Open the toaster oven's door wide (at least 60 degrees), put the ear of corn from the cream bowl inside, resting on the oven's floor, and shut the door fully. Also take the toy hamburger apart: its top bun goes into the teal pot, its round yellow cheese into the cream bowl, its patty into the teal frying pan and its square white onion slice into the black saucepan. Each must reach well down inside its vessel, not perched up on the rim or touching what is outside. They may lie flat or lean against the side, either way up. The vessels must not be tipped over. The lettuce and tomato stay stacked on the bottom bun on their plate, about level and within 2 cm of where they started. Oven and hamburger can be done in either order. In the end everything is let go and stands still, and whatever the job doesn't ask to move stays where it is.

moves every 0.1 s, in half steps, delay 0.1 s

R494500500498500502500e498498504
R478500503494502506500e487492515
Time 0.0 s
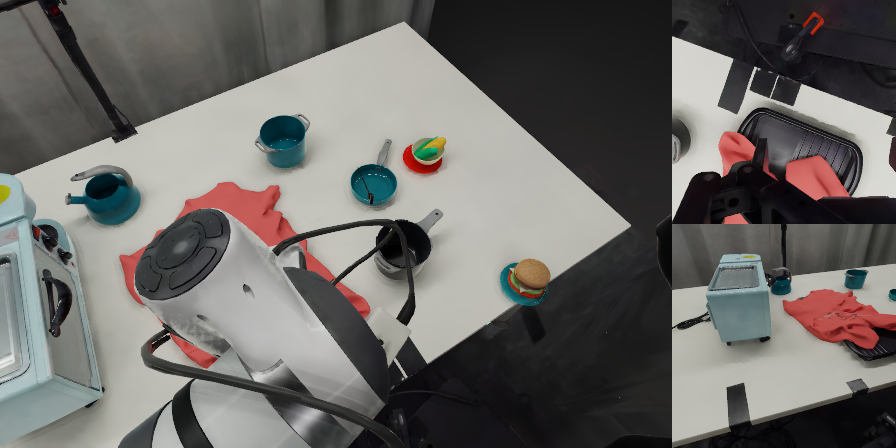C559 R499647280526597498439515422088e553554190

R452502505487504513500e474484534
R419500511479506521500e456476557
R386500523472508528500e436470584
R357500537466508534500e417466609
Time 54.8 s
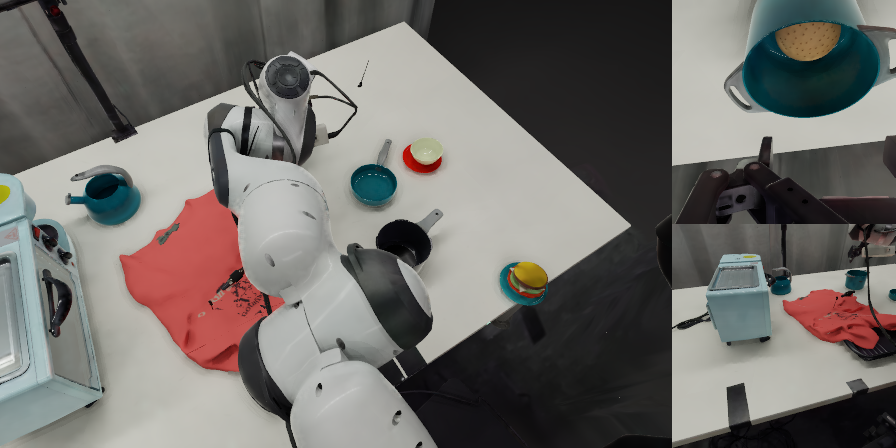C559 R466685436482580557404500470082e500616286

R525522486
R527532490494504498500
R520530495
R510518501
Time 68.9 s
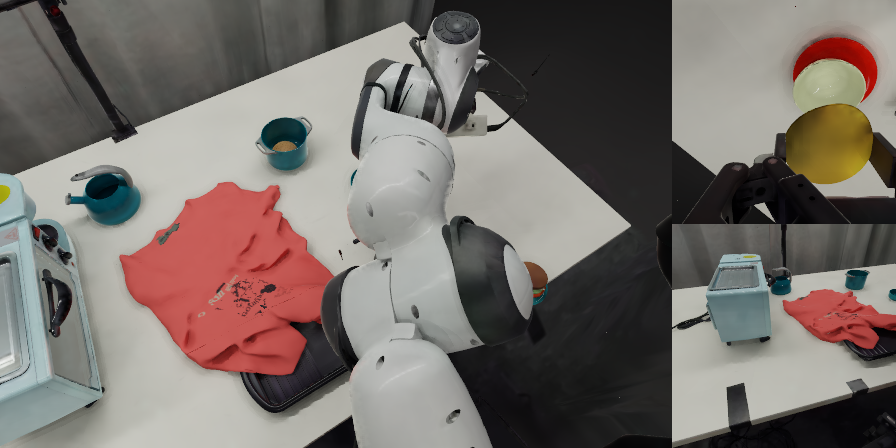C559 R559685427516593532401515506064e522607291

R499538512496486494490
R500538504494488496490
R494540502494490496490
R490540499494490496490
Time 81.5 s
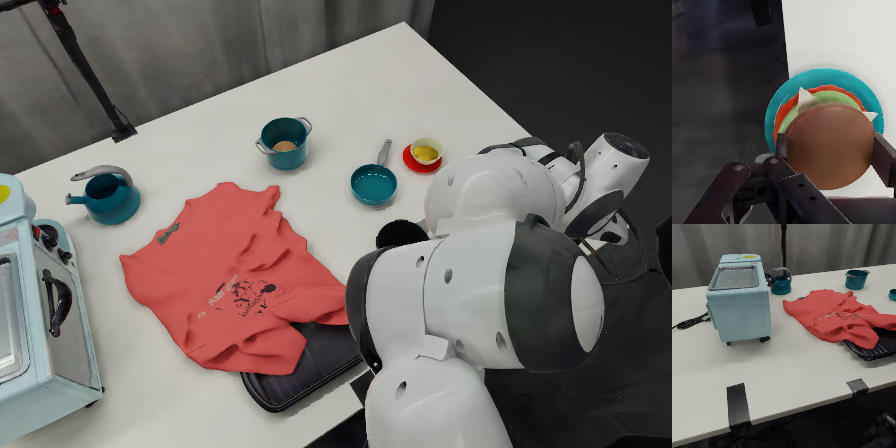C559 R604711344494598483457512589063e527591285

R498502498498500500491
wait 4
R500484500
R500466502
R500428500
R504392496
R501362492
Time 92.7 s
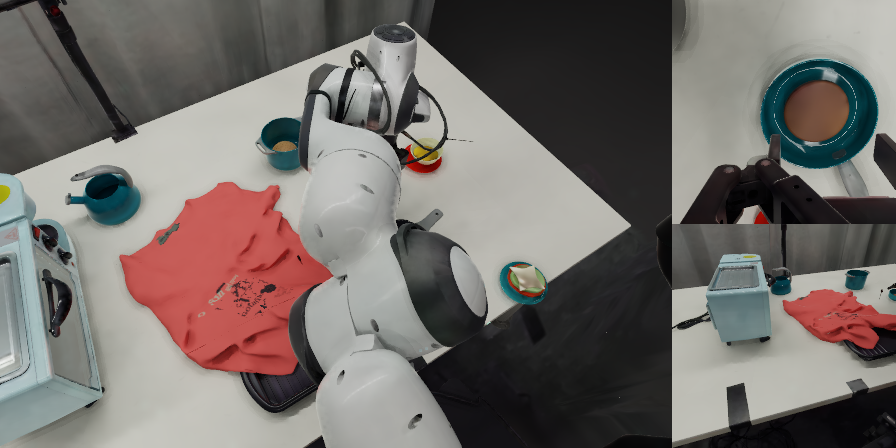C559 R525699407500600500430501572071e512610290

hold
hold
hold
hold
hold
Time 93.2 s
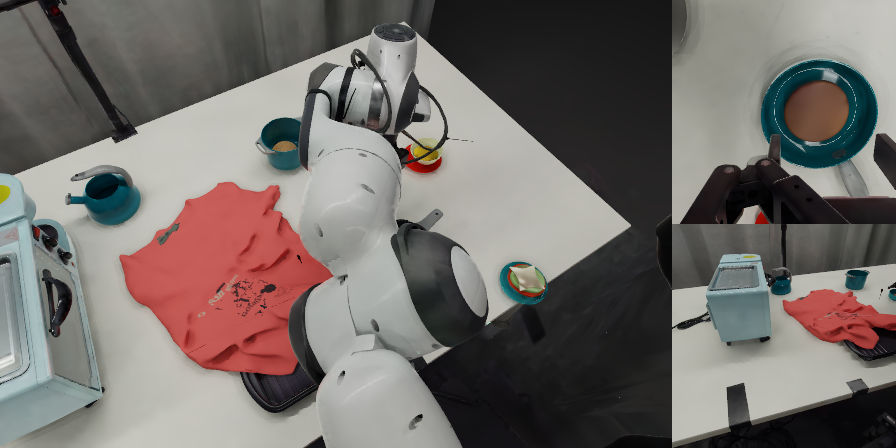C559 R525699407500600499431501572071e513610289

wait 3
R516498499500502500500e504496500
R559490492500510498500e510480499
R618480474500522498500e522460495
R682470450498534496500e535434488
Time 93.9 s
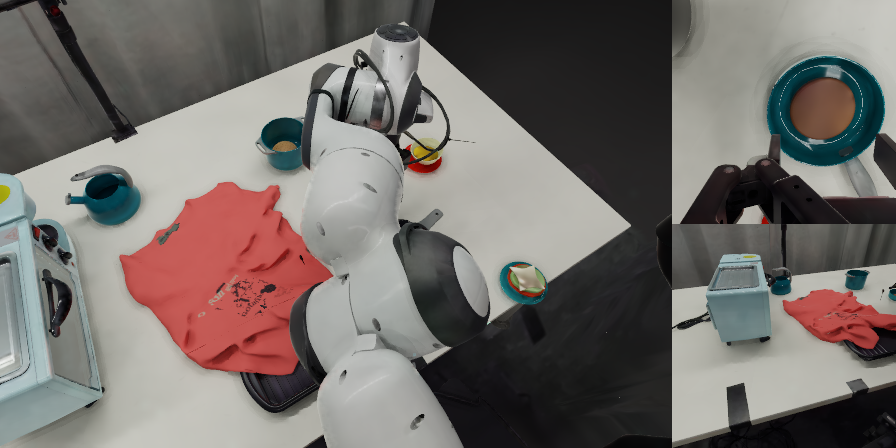C559 R528699406501600499433502574071e514609289

R732462417496546496500e545412481
R756460378496554498500e552396471
R681468402498540500500e534416472
R671474373496542502500e534410464
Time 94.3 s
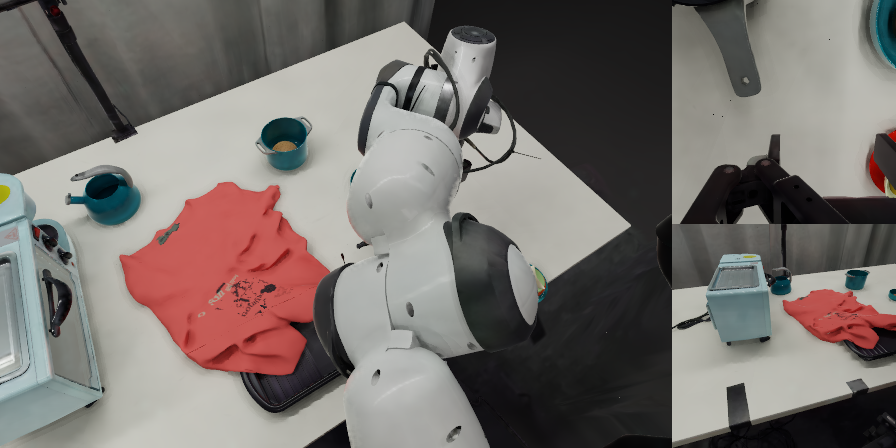C559 R562695395503600495451506587071e521600288

R662480346494542502500e535406456
R671488313492548501500e540398446
R660494294494548506500e546398441
R627496302495544508500e544404437
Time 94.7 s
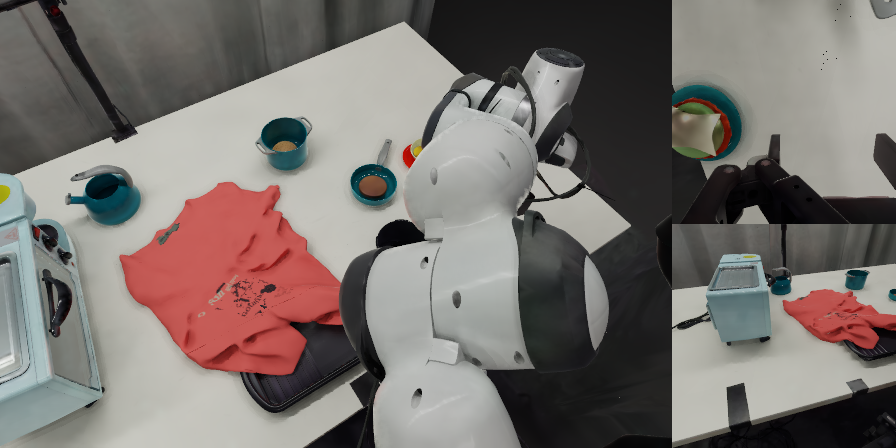C559 R589694372501599488471512595071e528589284

R587496333498536506500e536418442
R550492385500524504500e521438453
R522488439504514500500e508458466
R511486479506510498500
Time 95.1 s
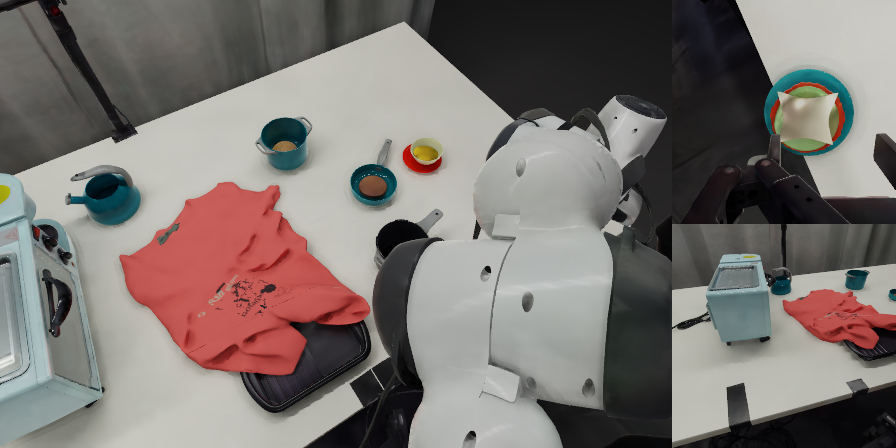C559 R602695347494598483486516598071e534579278

R512486499506506496500
R514488507506504494500
R517488509506504494500
R519488509506504494500
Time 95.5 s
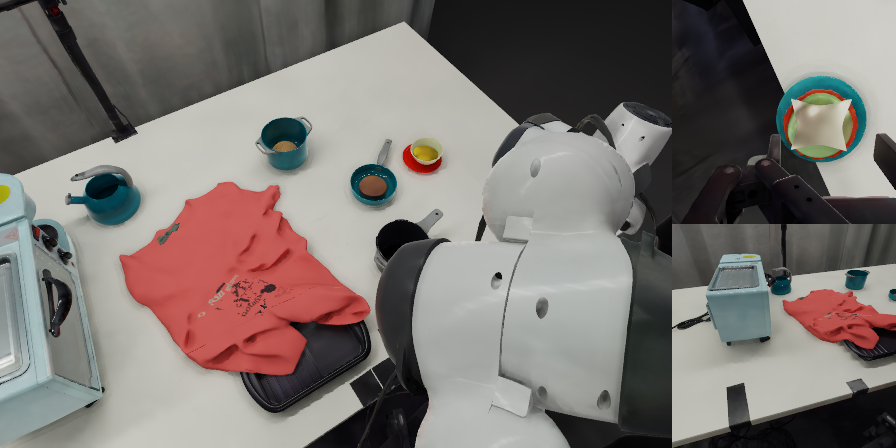C559 R601695344492598483488516598071e534577276

R516488505504504494500
R512490503
R508492499
R506496498
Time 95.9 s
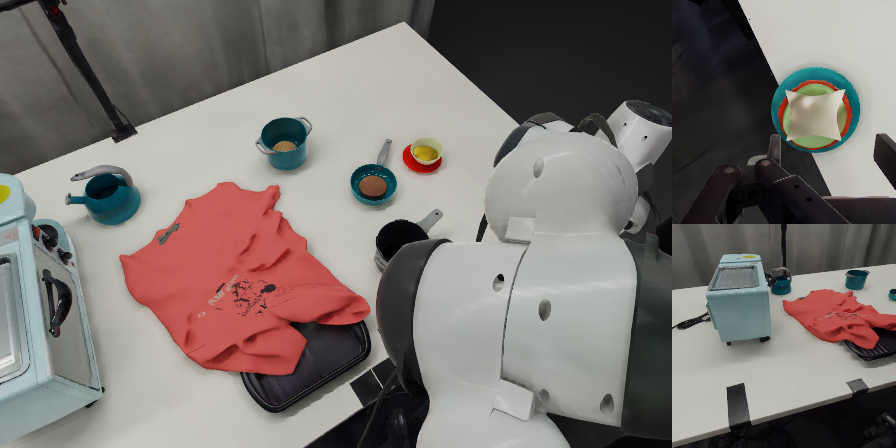C559 R603694346494599486490514599071e534576275

hold
hold
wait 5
R500532498
R498556494
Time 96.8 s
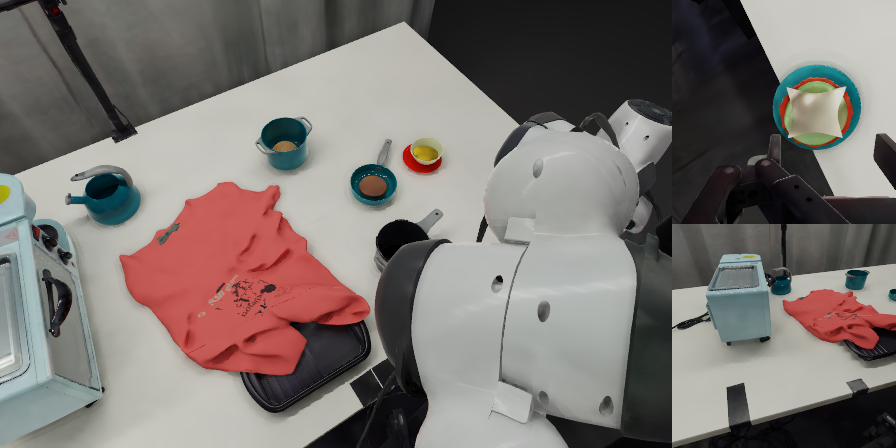C559 R603693345495599486490514599071e534576275

R496572494
R494578498
R496572504
R498562506
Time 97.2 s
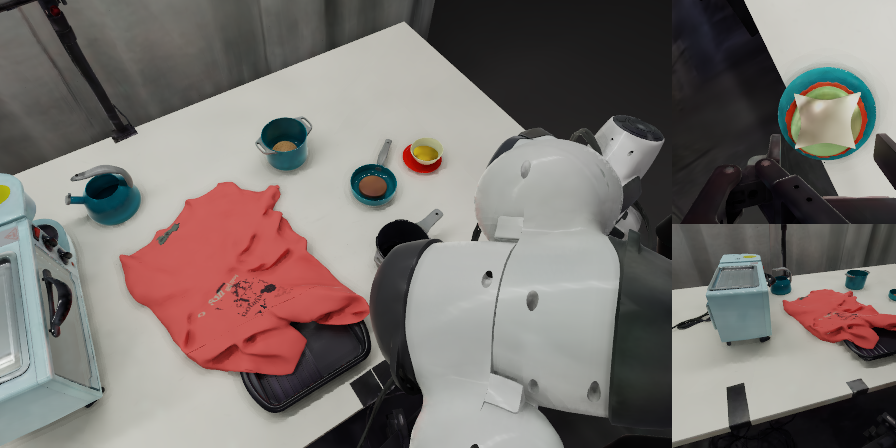C559 R603701343497599484490515598071e533578277

R499550508506500504500
R501542508506498506500
R501534508506498506500
R501532508506498506500
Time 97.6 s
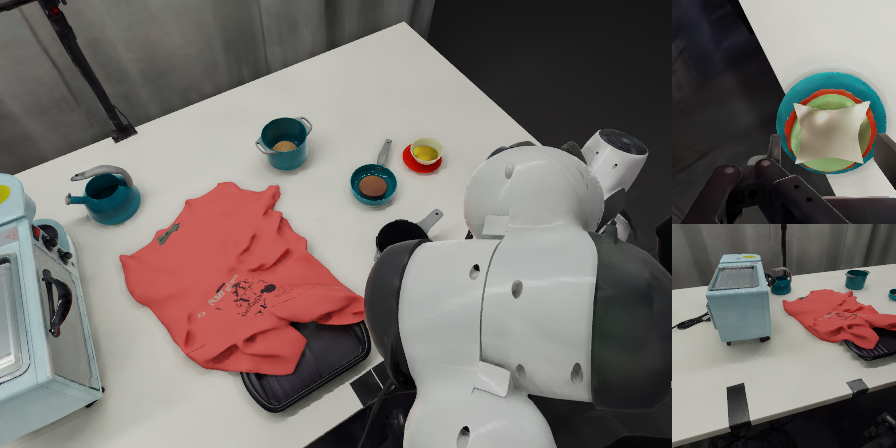C559 R603706342498599484491516598071e532580279

R499532510506498506500
R499534510506498506500
R499534510504496506500
R499530508504496506500
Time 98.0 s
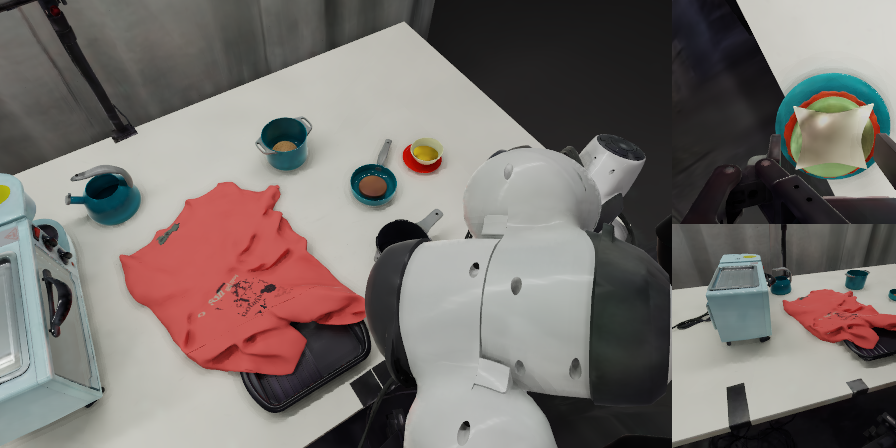C559 R603709342497599484492515598071e532581279

R499524510504496506500
R501520512506498506500
R501518512506498506500
R501516512506498506500
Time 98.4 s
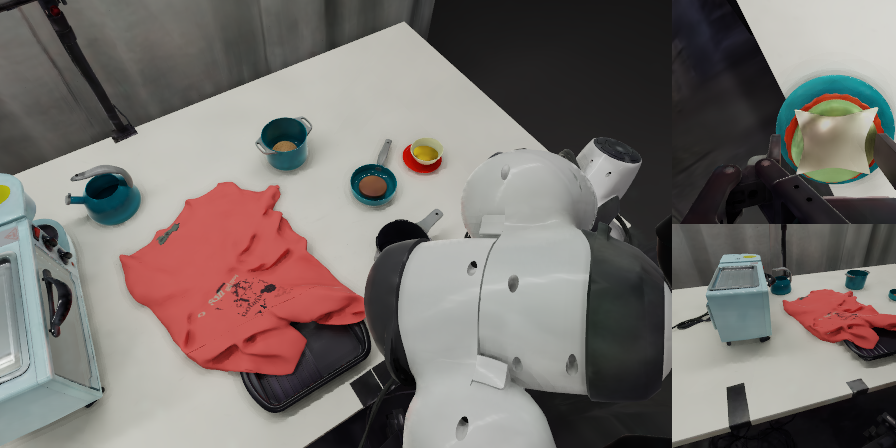C559 R603710342498599484491516598071e533582280

R501518512506498506500
R501514510504498506500
R503510508
R503504508
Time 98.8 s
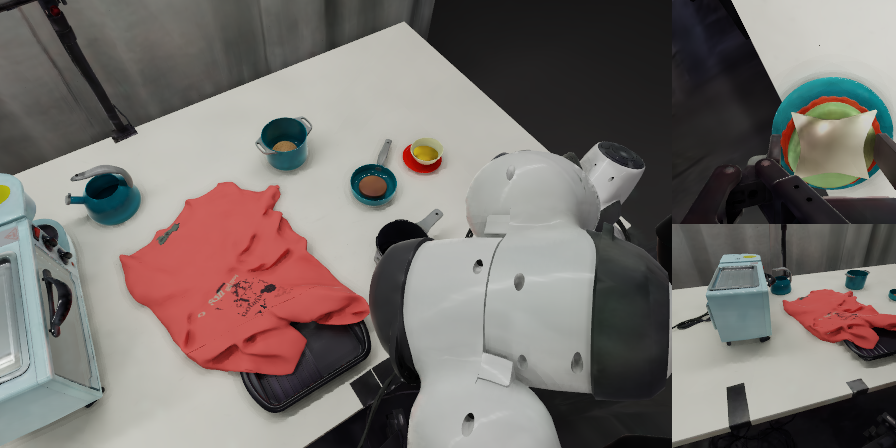C559 R602712342495599486490514599071e534582280

R501500508
R498500506
R496498502
R496498498
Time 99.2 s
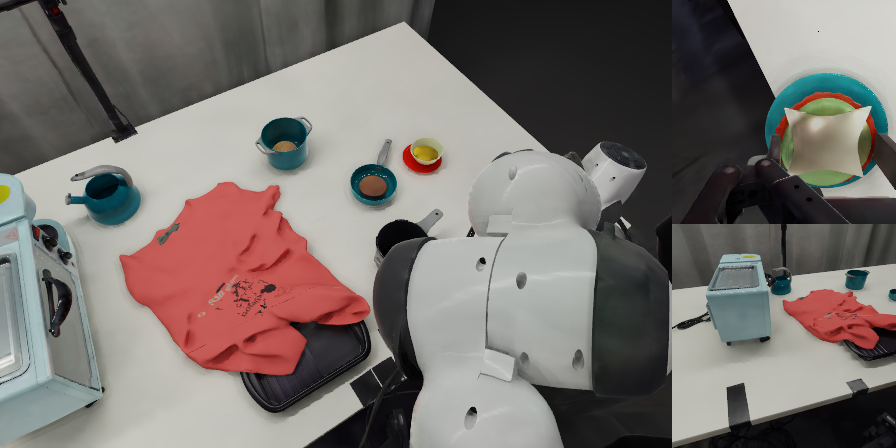C559 R603712344495599487490513599071e534583281

R498498496
R498498496
R498498496
R498498496
hold
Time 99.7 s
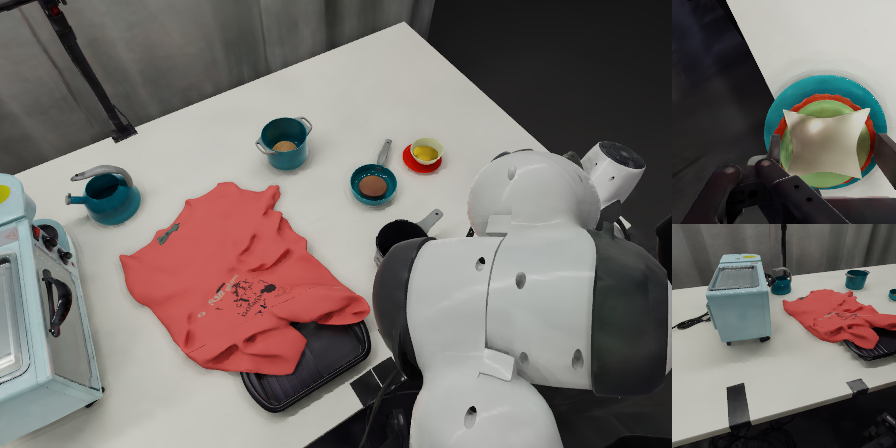C559 R603712344495599486490513599071e534583281

hold
hold
hold
R502498498500500498477
R502498498500500498477
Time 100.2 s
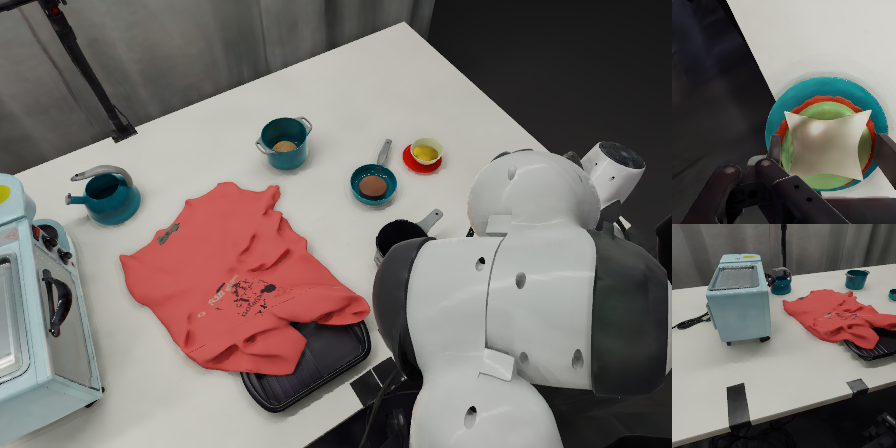C559 R602712343494599486490513599070e534583281

R502498498500500498481
R498500496500500500491
R496502496500500500492
R498502496500500500492
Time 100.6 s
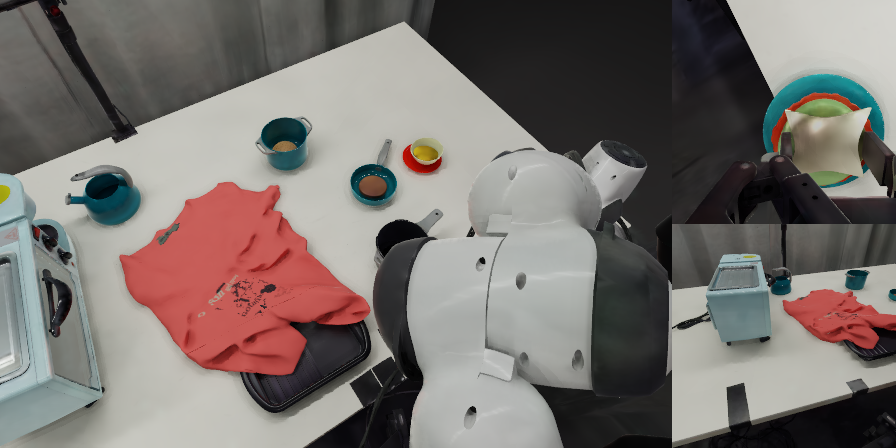C559 R603712344495599487490513599056e534583281

R498502496500500500492
R498502496
R498502496
R498502496
R498502496
R498484498
R498468500
R498428500
R496392500
R494362500
R490346497
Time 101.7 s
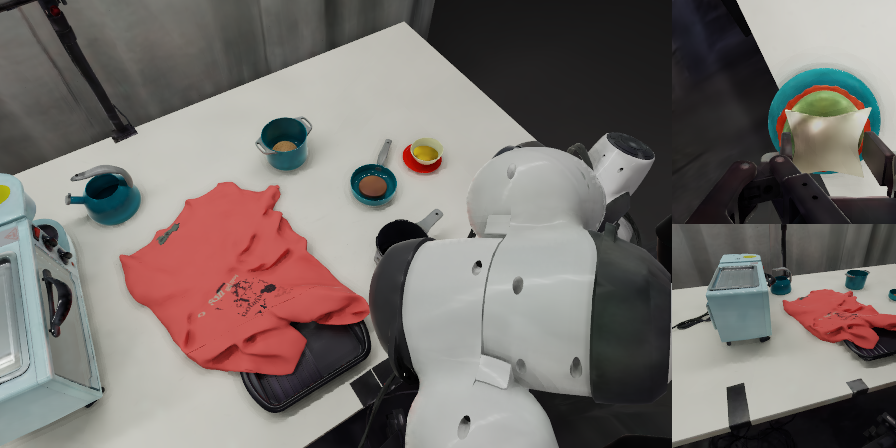C559 R604705344496599486489513599056e533581279

R488382497
R490426495
R492464493
R497486492
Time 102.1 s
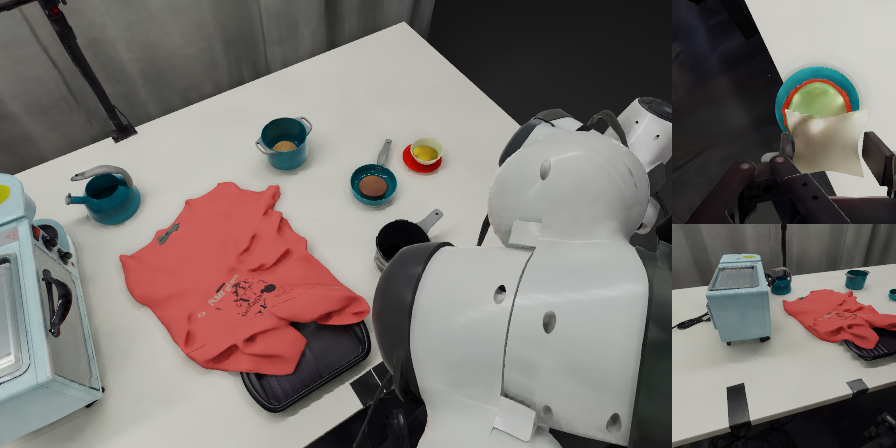C559 R603690344494599488489511599056e533573273

R498490494
R498488498
R498488502
R498488504
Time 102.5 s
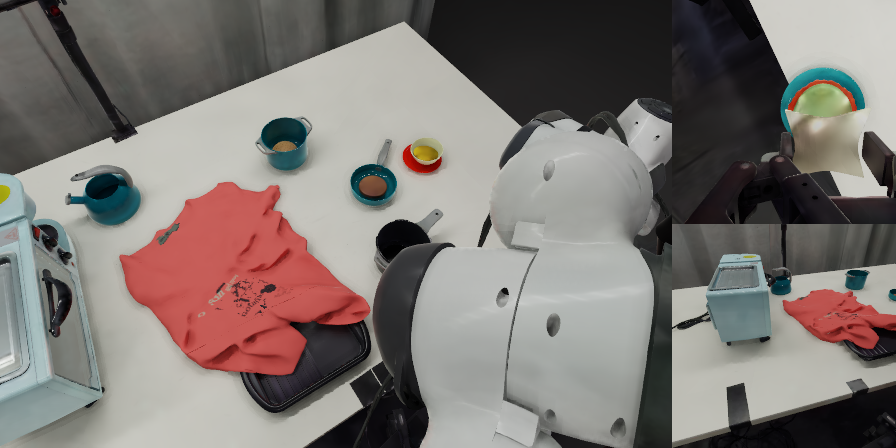C559 R603690343494599486489513599056e533573272

R498490502
R500492502
R500496500
hold
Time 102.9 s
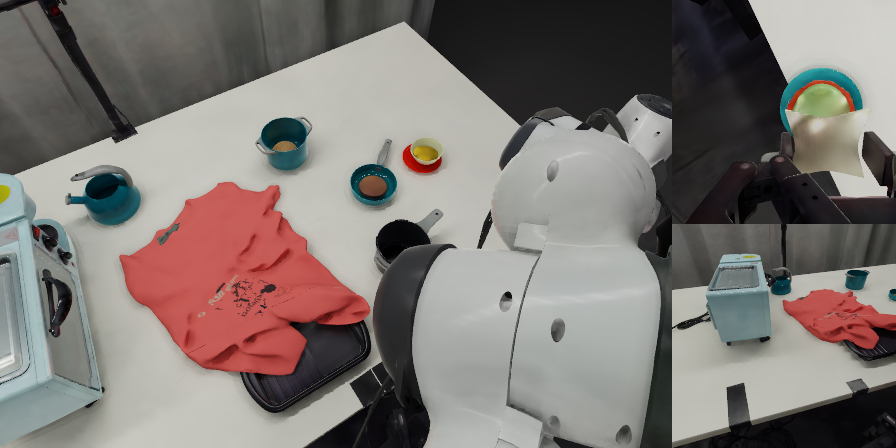C559 R602688343495599487490513599056e533572271

hold
hold
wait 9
R467504518500494498490e488498497
R376512554506478496490e463486482
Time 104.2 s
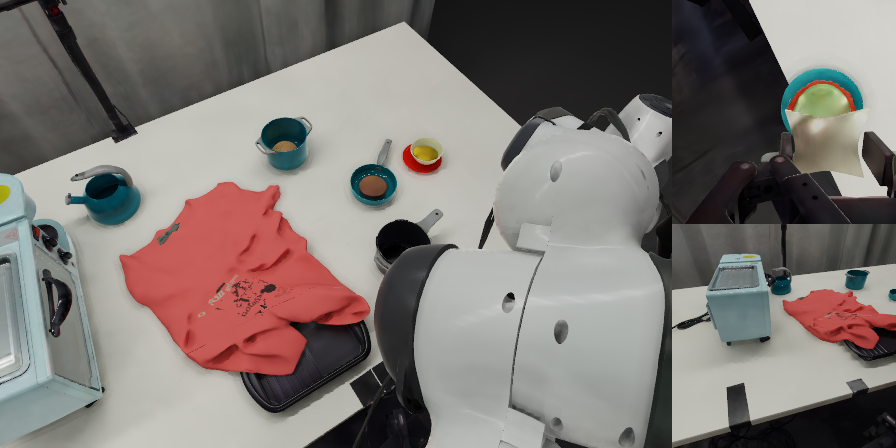C559 R602688343494599487490513599056e532571271

R256516590514460495490e433470458
R278512582514466495490e439470458
R213508573520458495490e430458437
R206500545522454497490e443454426
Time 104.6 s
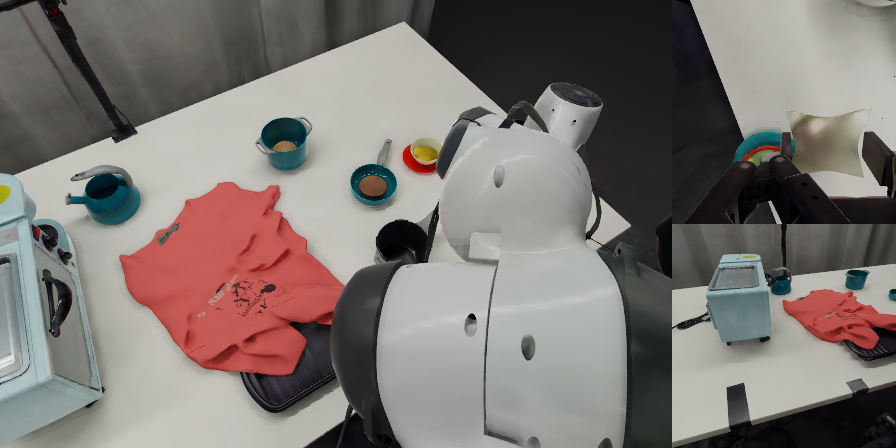C559 R574691355498599489474510596056e525570268

R286494522520466499490e466458438
R331488503516474501490e482462443
R422488493512488503490e500472462
R474488492508494503490
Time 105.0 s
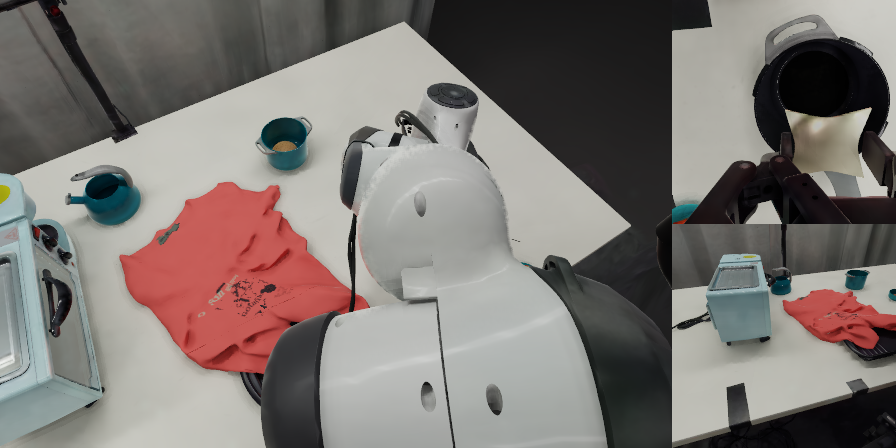C559 R539692360501600497456503590056e517566261

R500492494506500502490
R504494494
R502496496
hold
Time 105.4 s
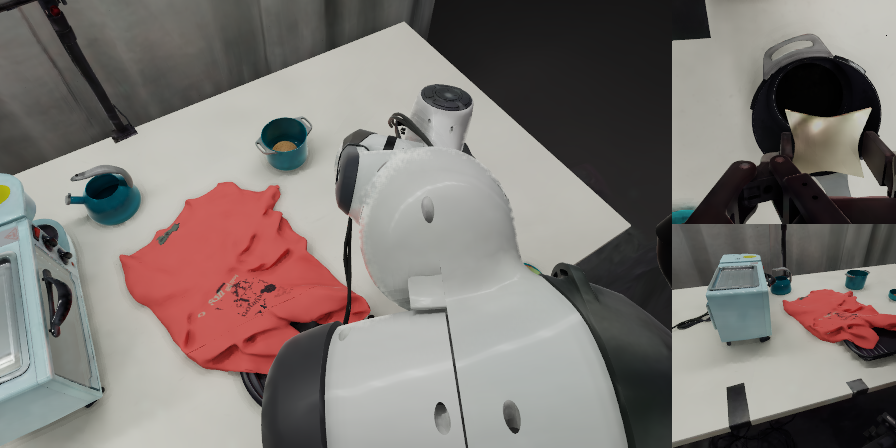C559 R537691359500600498456502590056e517565260

hold
hold
hold
hold
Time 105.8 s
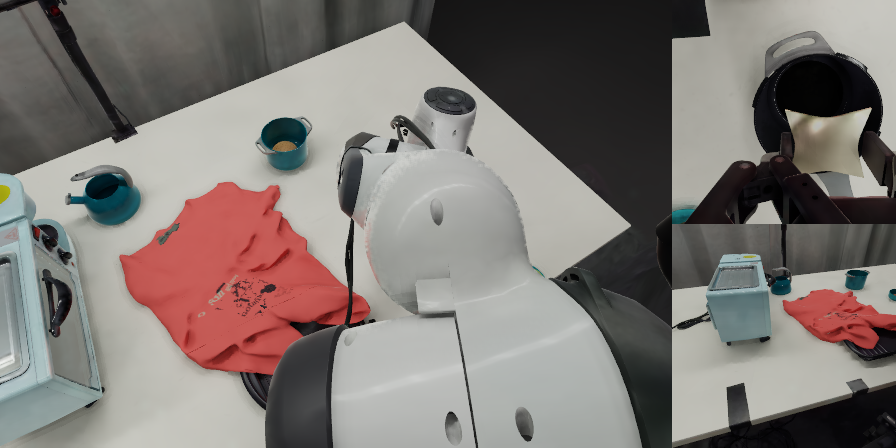C559 R538690359500600499456500590056e518564259

hold
hold
hold
hold
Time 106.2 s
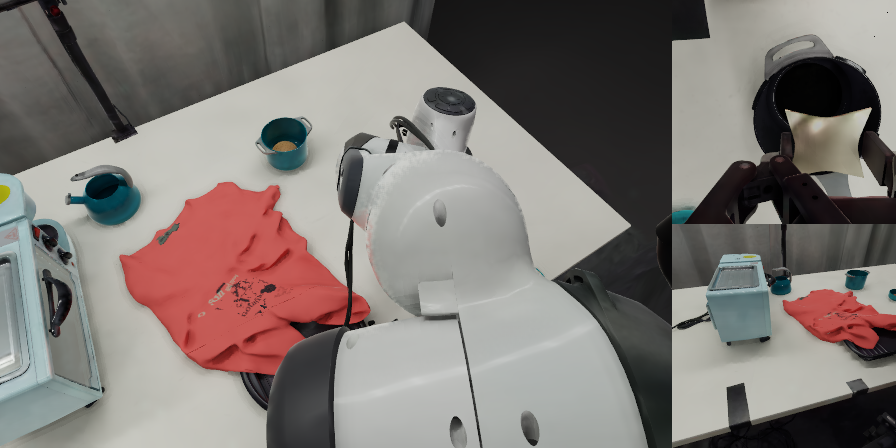C559 R537690359499600500456500590056e518564258

hold
R500532498
R496560494
R496564494
R500580498
R504588506
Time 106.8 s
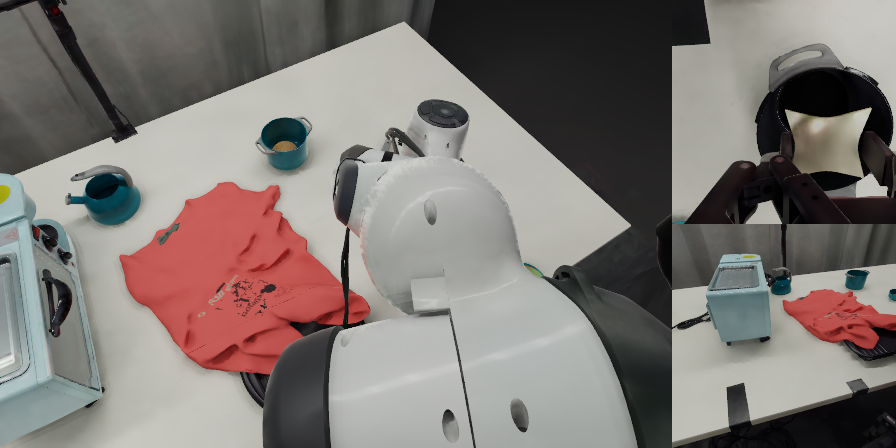C559 R536695357500600500455500589056e517565260

R507586511
R509582513
R507560512
R505538514
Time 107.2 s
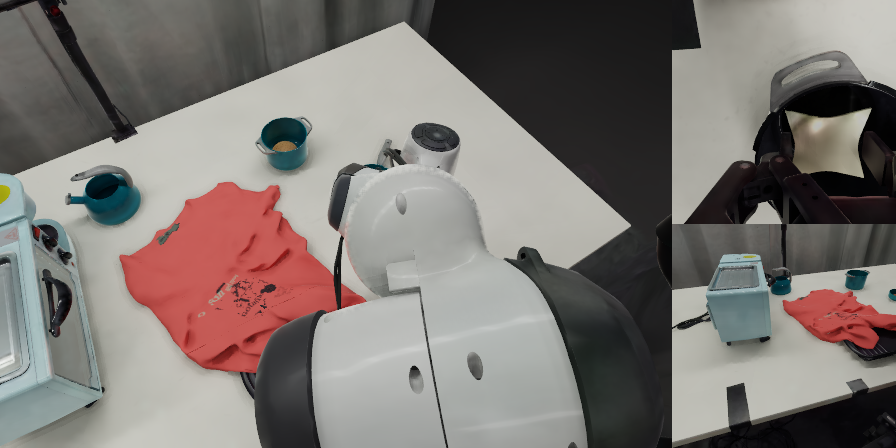C559 R536706356500600499455501589056e515569264

R503520516
R503512518
R503510518502500502514
R505510516500500502508
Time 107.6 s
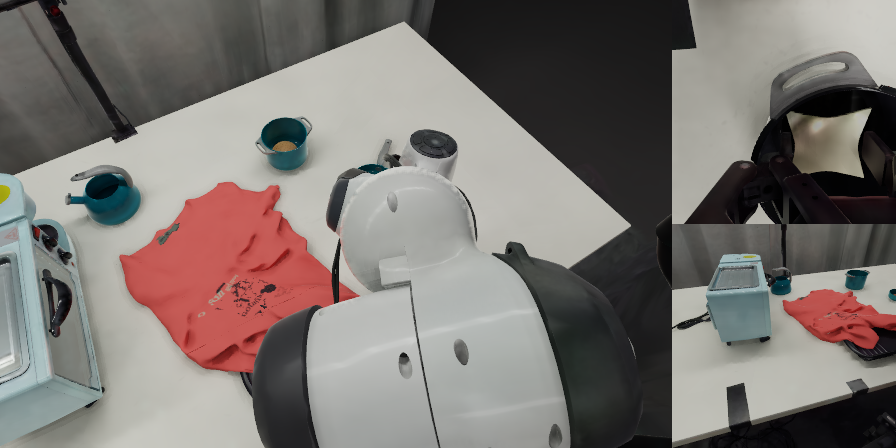C559 R536708356500600500455500589056e515570265

R503510510500500500508
R502508506
R498506502
hold
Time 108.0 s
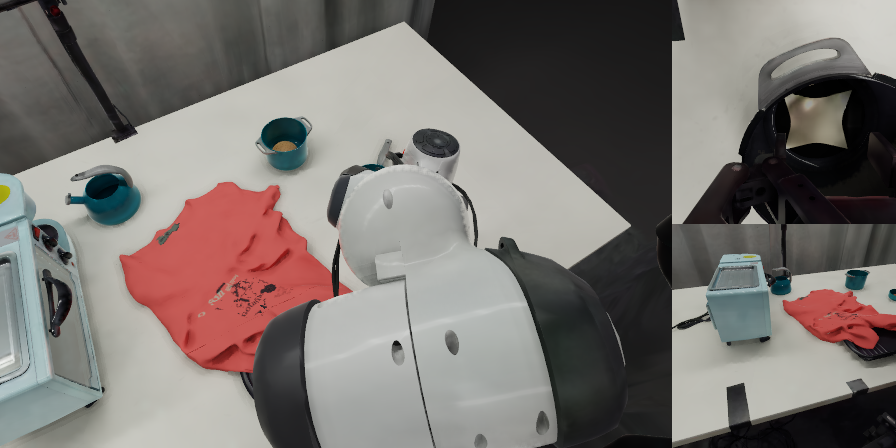C559 R537709358500600500455500589064e514572267

R498498498
R498496496
R498496496
R500496496
R500496496
R498472496
R500446496
R500408494500500500505
